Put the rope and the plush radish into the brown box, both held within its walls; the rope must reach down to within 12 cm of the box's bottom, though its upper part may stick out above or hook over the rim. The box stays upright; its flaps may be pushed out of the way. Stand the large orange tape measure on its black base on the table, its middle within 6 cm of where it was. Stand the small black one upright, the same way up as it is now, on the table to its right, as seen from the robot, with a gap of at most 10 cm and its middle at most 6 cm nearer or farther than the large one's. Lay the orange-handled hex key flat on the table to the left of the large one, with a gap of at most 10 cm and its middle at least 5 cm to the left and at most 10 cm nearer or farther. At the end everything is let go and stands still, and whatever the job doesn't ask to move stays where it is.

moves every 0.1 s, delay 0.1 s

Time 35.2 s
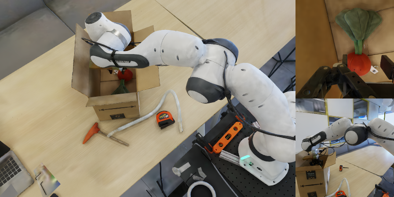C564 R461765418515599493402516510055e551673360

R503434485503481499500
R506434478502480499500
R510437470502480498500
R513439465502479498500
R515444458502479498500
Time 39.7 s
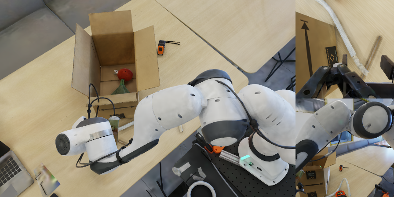C564 R461776344535585539497542410055e546666325

R474523515497488497500
R474522514497487496500
R476520513498488497500
R478519512498488496500
R479517510498487495500
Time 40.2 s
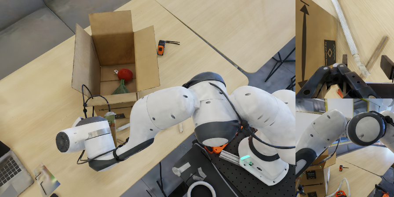C564 R459782348536584540512538408055e543671326

R480516509498487494500
R481514508498488495500
R482512505498486493500
R483511502498483491500
R483509501498486493500
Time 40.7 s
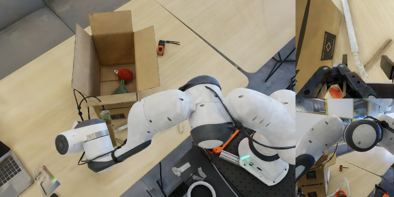C564 R458785348538582542530532410055e541676326

R483508502499491496500
R483506504501495499500
R484505505501497500500
R485504505
R485504505
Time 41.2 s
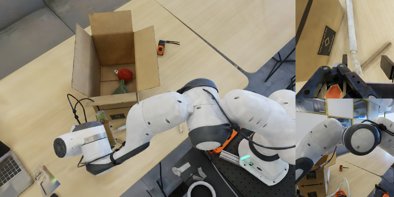C564 R457786348539581543538529412055e540679326

R486504504
R487502503
R488498503
R491495502
R495494500
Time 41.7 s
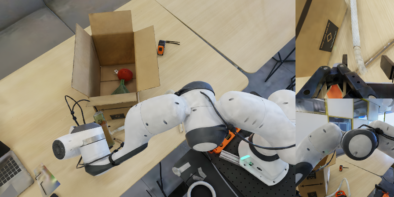C564 R454788349538581545539530413055e539683326

R499496499
R501498498
R503500498
R503500499
R503500500
R503500500
R506509505
R509518510
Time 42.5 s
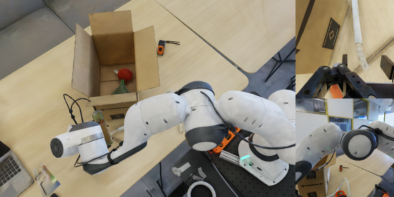C564 R453787349538582544539530413055e538683327

R512525515
R510528518
R506525516
R504521514501500503500
R503518511501500504500
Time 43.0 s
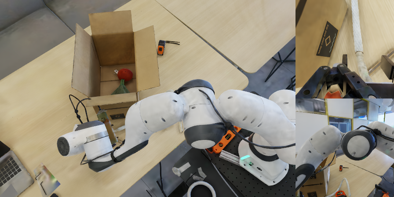C564 R458795353540580544540528413055e538684329

R502515510501500504500
R501513508501500504500
R501511508501501504500
R500510508501501504500
R500511508500501504500
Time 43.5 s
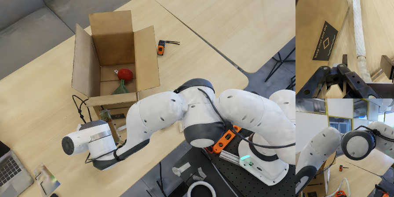C564 R460799355539580545540528413055e538684330

R500511508500501504500
R500510507501501504500
R499508506501501504500
R498506504501501504500
R497504503501501504500
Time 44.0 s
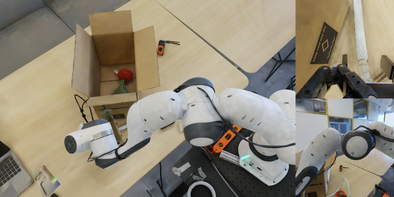C564 R461801356539581544540528413055e538684330

R497503503501501504500
R496503503501501504500
R498502503
R499500502
hold
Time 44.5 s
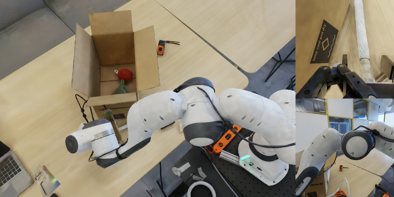C564 R460803357537581545539530413055e538684330

R500498500
R501497500
R501497500
R501497500
hold
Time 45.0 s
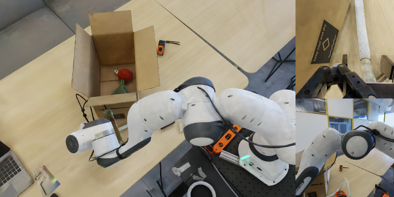C564 R460802357537582545539531413055e539684330

hold
hold
hold
hold
R500501500500500499460
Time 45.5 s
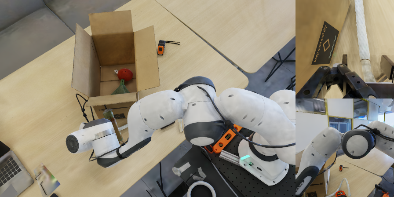C564 R460802357537582545539530413055e539683330

R499501500500500500460
R499501500500500500460
R499501499500500500460
R499501499500500500467
R499501499500500500476
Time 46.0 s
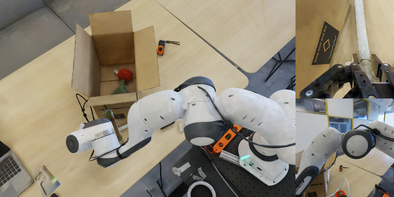C564 R460802358537581545539531413018e539683330

R499501499500500500482
R499501499500500500483
R499501499500500500483
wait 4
R500490499
R500480498500501500490
R502469494502503501490
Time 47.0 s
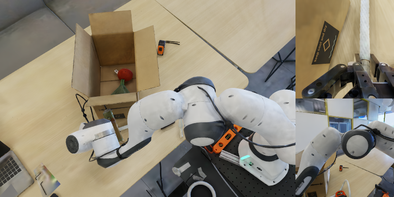C564 R460801357536581545539531413017e539682330

R504460491503505501490
R510451486506507502490
R515446482507509502490
R521440478509510502490
R526435476510512503490
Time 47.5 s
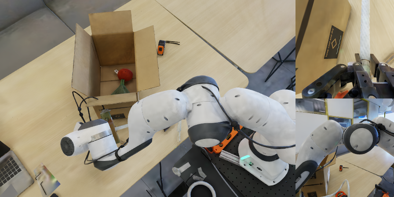C564 R457789354534581548533537413017e541677327

R529429475512513504490
R530425475512514505490
R532422476513515507490
R533421477513516508490
R534421481514516509490
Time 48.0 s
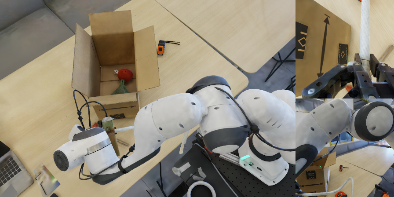C564 R462762342535575556514555418017e548663319

R535421483514516509490
R535421488514516510490
R535421492515516512490
R535422499515517513490
R535422504516516514490
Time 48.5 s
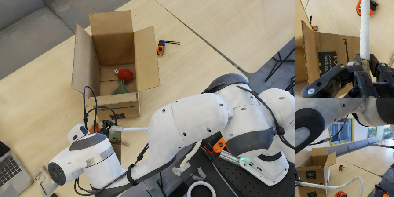C564 R470734335536570562489569429017e558651314

R535424512516516515490
R535426517516516515490
R536430523515516516490
R536433528514515516490
R536436534514515517490
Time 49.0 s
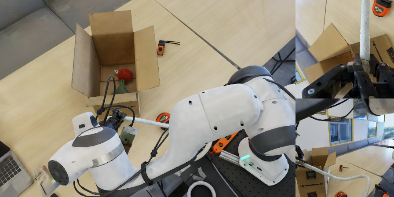C564 R478707340535565568460576448017e570642314

R536438538513515517490
R536441542513515518490
R536443544512515518490
R535446548512515518490
R535448550511515518490
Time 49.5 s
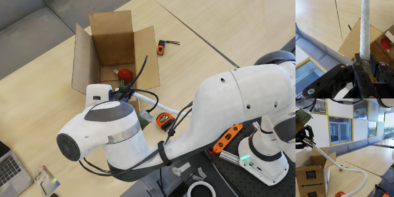C564 R487685354532562572434569471017e582634319

R533451553510515519490
R532453555510515519490
R530455556509515519490
R527457557509515519490
R523460556508514520490
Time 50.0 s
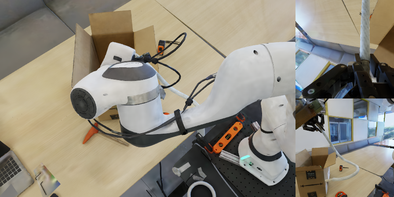C564 R497666374532560573415552495017e592629324

R518462556507514520490
R512475538505509514490
R507486522503505508490
R503494507502501503490
R500497501
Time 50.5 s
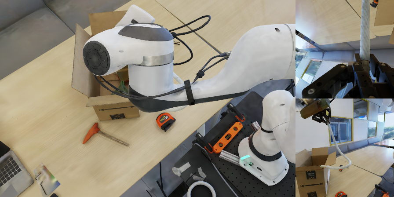C564 R502657388531562572407537509017e598628327

R500498501
R500498501
hold
hold
hold
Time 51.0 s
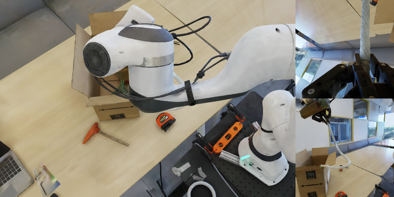C564 R502657388531561573407537509017e598627327

hold
hold
hold
hold
hold
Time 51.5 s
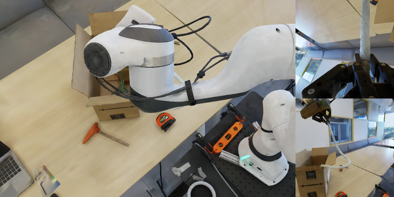C564 R502657388531561573407537509017e598627327

hold
hold
hold
R501490515502505505490
R503480530503510511490
R502471543504514516490
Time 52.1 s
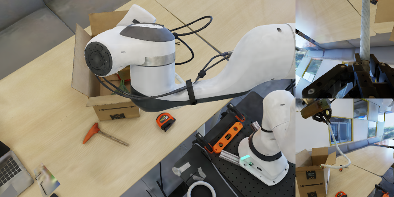C564 R503656390531560574406533512017e599627328

R500465550504517519490
R494464548504519519490
R487466543505521519490
R474472534504522518490
R464480526503524517490
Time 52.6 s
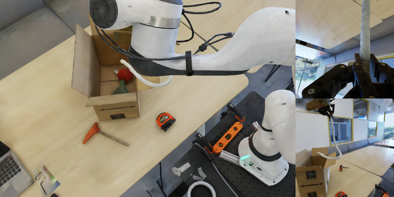C564 R506643409531562572406509533017e593629331

R456493515502524514490
R452503506501524512490
R452518496501522509490
R453529490500520507490
R461529487500516505490e419568512
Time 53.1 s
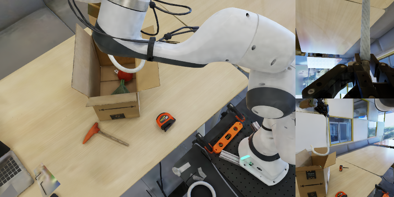C564 R494644415539565565417495555017e572639334

R467534486500513504490
R473538485499510503490
R477543484499509503490
R484532485498506503490
R488534485498506502490
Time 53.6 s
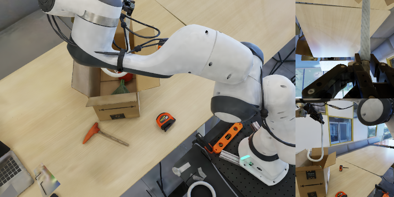C564 R484657414545565561424492564017e558651336

R490538485498505502490
R492531486498504502490
R492535487498503502490
R492538488498502502490
R493543488498501502490
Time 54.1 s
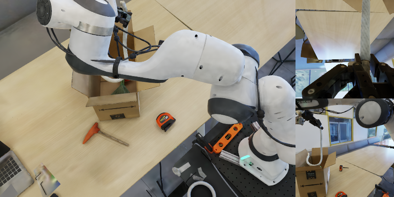C564 R482668413547565560427491567017e557652336

R495545487498501502490
R499547486498501502490
R501549486497501502490
R503551485497501502490
R503552486497500502490
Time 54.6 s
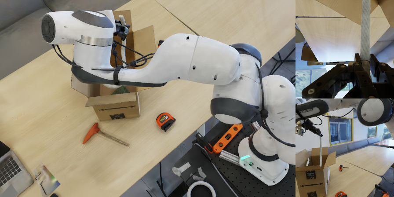C564 R480684414547565559427491568017e558651335

R503541486497500501490
R502540486497500502490
R501540486497500503490
R502542487498501503490
R502544487498501502490
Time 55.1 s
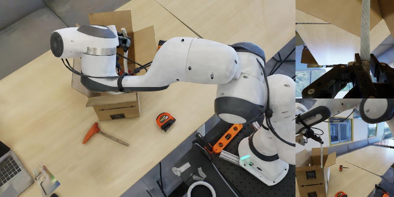C564 R480700413547565559427491568017e560649335

R502543487498501502490
R502542488498501502490
R501539489498501502490
R501537490498501502490
R501527490498502502490
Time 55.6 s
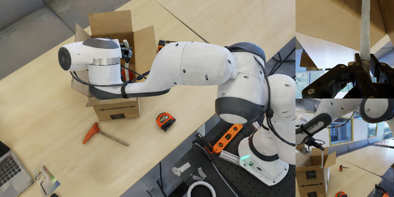C564 R481715412547565560426491567017e560649335

R500524491498502502490
R499521491498502502490
R498521492
R498517492
R498516493
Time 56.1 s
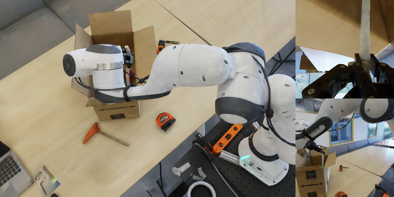C564 R481721412546566559426491567017e560649335

R497515493
R497515493
R497516493
R497518494
R497519494
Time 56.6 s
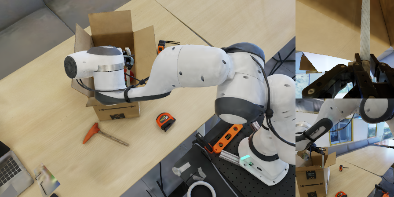C564 R481723412546566559426491567017e560649335

R497518494
R497518494
R497517494
R497517494
R496517494e493507494
R496517494e493507494
R496517493
R496517493
